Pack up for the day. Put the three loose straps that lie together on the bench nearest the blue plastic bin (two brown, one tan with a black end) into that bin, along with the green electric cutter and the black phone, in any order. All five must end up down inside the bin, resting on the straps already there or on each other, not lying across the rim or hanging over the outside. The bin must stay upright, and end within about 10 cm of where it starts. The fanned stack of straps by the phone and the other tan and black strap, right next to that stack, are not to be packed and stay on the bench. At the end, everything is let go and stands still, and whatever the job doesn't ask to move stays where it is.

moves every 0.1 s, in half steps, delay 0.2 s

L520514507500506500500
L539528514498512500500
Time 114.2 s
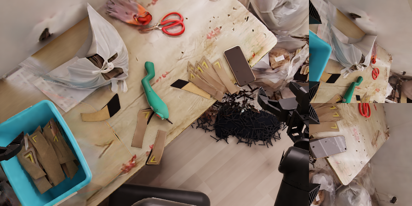C577 R600728324486555582599499517095e577693195 L404699286539559571587501451095e423677172

L569550522496522500488
L586564529496528502488e457486509
L594574534492532504484e440484524
L592580530486534507489
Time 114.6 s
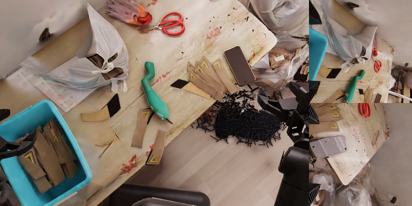C577 R600728324486555582599499517095e577693195 L413705290546560566582501442091e421677174

L584584537483536513490
L578586543479538517494
L562584542476536527500
L550580541474534532500
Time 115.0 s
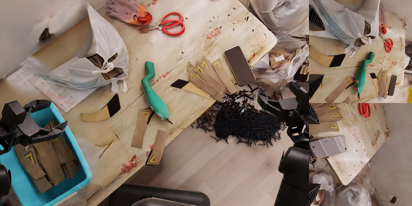C577 R600728324486555582599499517095e577693195 L432724298555572543563499422075e407675188

L548580533474526538500
L548580529475518545500
L555574517475510545500
L553570513477504547500
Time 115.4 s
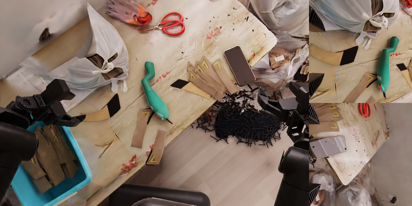C577 R600728324486555582599499517095e577693195 L440739304541589521550498413074e398674211

L556570509477502547500
L556572507479500547500
L536560508488500529500
L518546507495500512500
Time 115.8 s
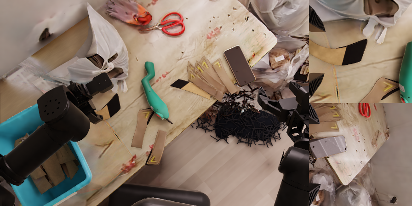C577 R600728324486555582599499517095e577693195 L451756306505600502550499413074e407678238

L496526504
L500508500
hold
hold
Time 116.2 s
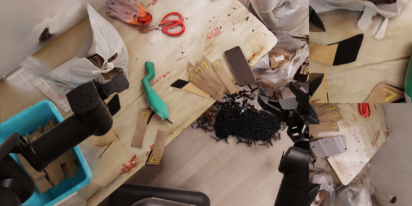C577 R600728324486555582599499517095e577693195 L453762306500600499550500413074e415680245

L498514500
L498526498
L499540490
L501548490500498500500
L500538492
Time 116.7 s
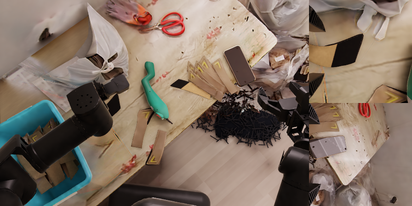C577 R600728324486555582599499517095e577693195 L453766306500600500549501413074e416682244

L500522494
L498508500500498500460e511510491
L500502498500498500460e508508492
L502502496498500500464
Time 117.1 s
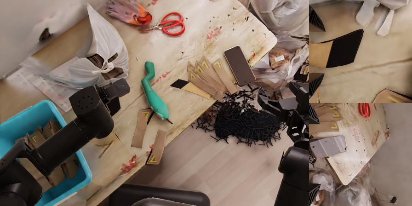C577 R600728324486555582599499517095e577693195 L452771306499600501550501414067e419684242

L500502500500500500482
L500502500500500500483
L500502500500500500483
L500502500500500500483
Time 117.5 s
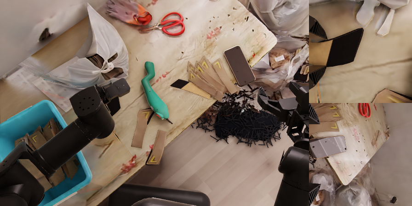C577 R600728324486555582599499517095e577693195 L453772305500600500551500414048e419684242

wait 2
L500490500
L500478500
L500452502
L498436504
L500456506
L502486504e500502498
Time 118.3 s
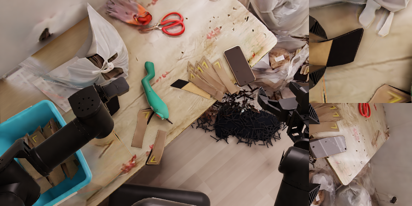C577 R600728324486555582599499517095e577693195 L452764305500600499551499414048e417683243

Le506506492
L502502496
hold
hold
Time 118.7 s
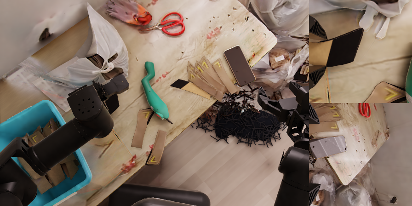C577 R600728324486555582599499517095e577693195 L453762305500600500551500414048e415681243

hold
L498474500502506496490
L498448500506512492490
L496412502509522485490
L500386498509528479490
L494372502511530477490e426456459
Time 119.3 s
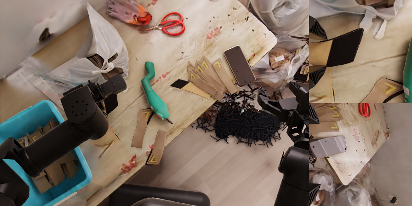C577 R600728324486555582599499517095e577693195 L453752305506600502543499410047e408678241

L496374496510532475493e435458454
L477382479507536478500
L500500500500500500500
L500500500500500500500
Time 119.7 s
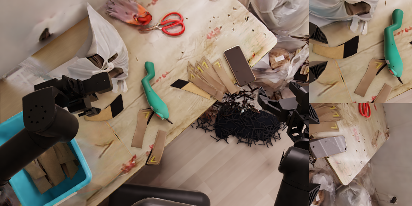C577 R600728324486555582599499517095e577693195 L451727303525597504520499402031e396670235

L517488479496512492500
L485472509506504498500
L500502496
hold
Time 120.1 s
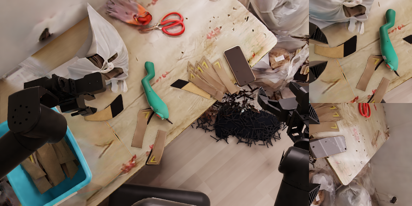C577 R600728324486555582599499517095e577693195 L451727304525597505520500402031e393667233

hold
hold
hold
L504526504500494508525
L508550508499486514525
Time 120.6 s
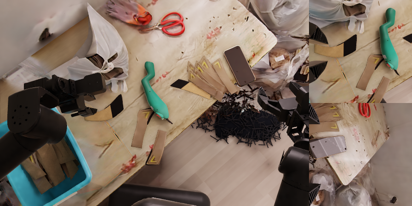C577 R600728324486555582599499517095e577693195 L451727303525597505520500402031e394669233

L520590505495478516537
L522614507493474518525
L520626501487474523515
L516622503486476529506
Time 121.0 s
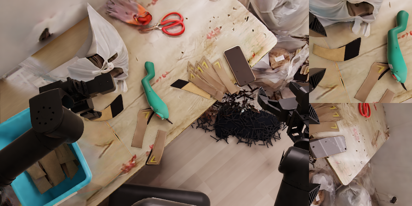C577 R600728324486555582599499517095e577693195 L454743305513599505534501406067e403675238

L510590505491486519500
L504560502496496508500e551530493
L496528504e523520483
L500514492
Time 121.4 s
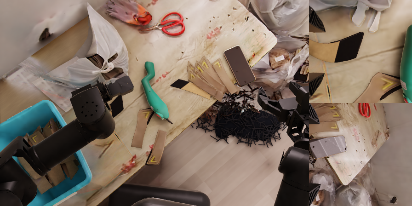C577 R600728324486555582599499517095e577693195 L456761306500600500544500410073e417682243

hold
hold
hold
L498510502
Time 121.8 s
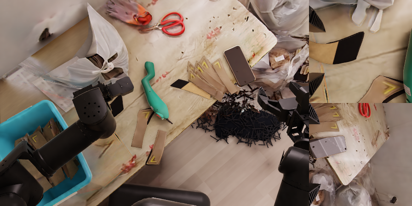C577 R600728324486555582599499517095e577693195 L456763305500600499545499411073e419684241

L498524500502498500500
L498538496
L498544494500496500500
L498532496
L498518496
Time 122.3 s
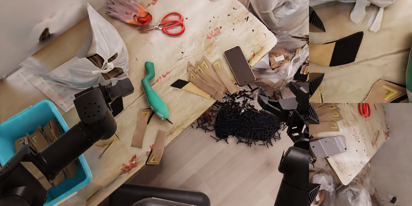C577 R600728324486555582599499517095e577693195 L455768306499600501545501411073e421686240

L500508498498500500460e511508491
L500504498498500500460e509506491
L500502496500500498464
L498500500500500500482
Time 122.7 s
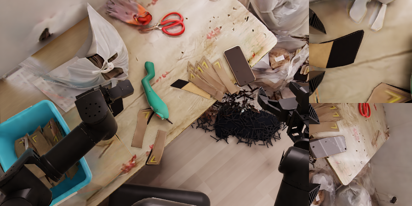C577 R600728324486555582599499517095e577693195 L455772305499600500546500411048e424687238

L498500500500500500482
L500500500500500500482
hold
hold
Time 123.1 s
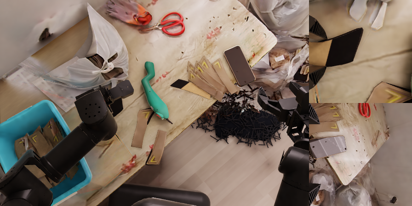C577 R600728324486555582599499517095e577693195 L455772305500600500546500411048e424687238

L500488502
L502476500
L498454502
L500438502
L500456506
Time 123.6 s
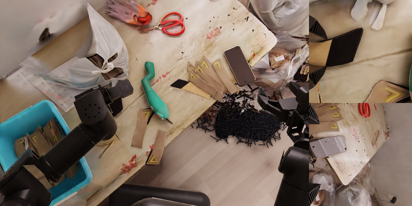C577 R600728324486555582599499517095e577693195 L455767304500600499547499411048e422687238

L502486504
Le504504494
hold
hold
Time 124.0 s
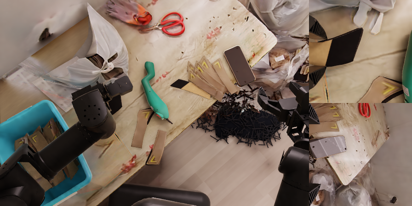C577 R600728324486555582599499517095e577693195 L455761306500600501546501411048e420685240

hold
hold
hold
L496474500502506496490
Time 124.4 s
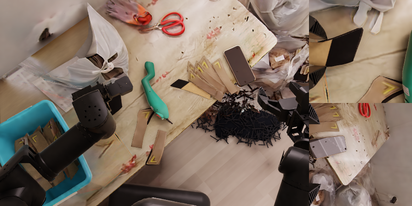C577 R600728324486555582599499517095e577693195 L455762305500600500546500411048e418685239

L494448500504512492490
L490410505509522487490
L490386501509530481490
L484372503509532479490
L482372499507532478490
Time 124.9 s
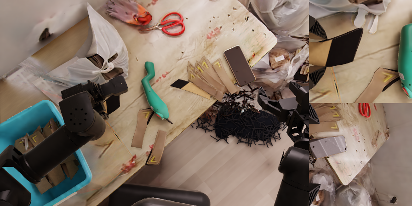C577 R600728324486555582599499517095e577693195 L454746305510599503533500405048e408679236

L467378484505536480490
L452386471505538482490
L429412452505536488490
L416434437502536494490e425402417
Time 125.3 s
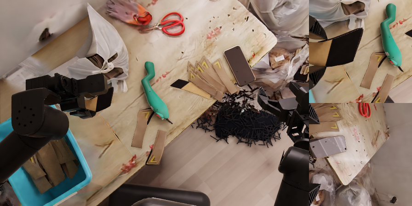C577 R600728324486555582599499517095e577693195 L448722302526597501507499400048e392666228

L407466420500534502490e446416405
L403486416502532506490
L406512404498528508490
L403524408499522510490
